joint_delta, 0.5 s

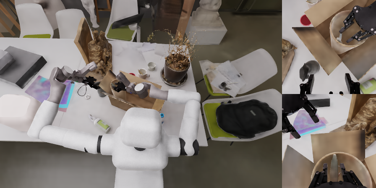R joints 85 19 -94 -96 89 21 -18, 457 203 279, 41 79 -45, 88 -47 0, 27. L joints -97 80 82 -94 -35 44 -76, 445 330 316, 28 -48 -83, -86 -50 -1, 70. Camera -140 2 1215, 49 0 -87, 3 -100 1

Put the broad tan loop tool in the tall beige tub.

R564490529551558606563499 L500500500500500500500501
